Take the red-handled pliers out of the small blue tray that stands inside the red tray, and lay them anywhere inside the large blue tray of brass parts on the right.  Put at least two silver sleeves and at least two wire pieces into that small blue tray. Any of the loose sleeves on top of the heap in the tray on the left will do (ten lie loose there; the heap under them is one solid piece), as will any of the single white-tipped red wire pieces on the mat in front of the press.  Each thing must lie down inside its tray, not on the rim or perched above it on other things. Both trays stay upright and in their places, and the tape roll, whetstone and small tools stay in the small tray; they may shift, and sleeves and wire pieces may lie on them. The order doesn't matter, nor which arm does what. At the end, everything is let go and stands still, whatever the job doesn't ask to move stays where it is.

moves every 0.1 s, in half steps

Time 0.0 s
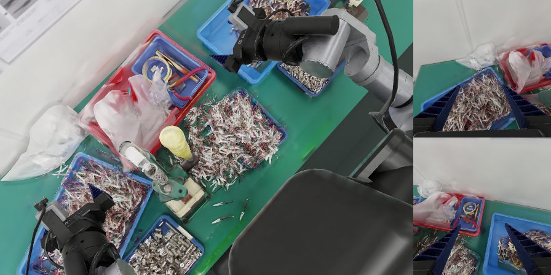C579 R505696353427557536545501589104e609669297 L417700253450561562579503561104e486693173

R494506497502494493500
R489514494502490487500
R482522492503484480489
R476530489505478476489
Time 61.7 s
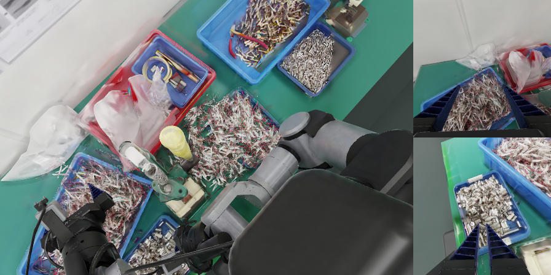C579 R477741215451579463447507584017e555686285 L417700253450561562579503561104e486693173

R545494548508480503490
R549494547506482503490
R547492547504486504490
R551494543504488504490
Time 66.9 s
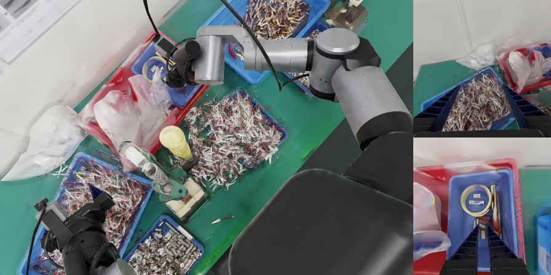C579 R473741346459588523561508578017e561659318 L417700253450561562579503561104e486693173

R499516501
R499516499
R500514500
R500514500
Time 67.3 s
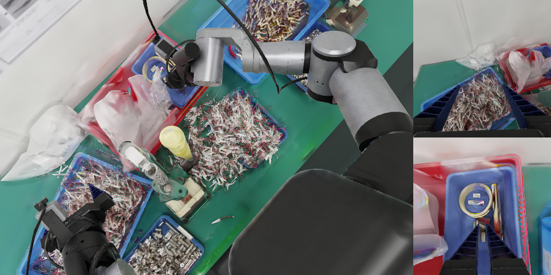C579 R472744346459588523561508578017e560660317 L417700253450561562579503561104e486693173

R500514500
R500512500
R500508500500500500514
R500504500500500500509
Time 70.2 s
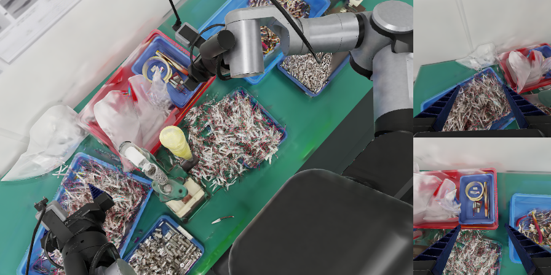C579 R490714341460588524560505580103e580646325 L417700253450561562579503561104e486693173

hold
hold
hold
hold
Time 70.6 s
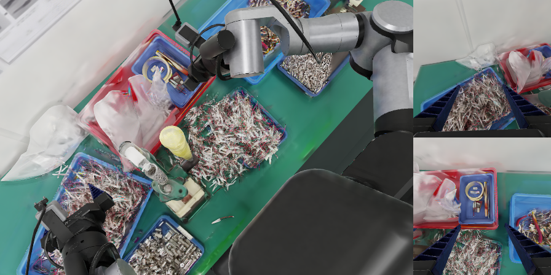C579 R490714341460588524560505580103e580646325 L417700253450561562579503561104e486693173

hold
hold
hold
hold
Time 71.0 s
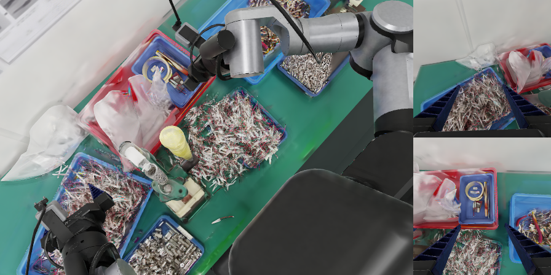C579 R490714341460588524560505580103e580646325 L417700253450561562579503561104e486693173

done
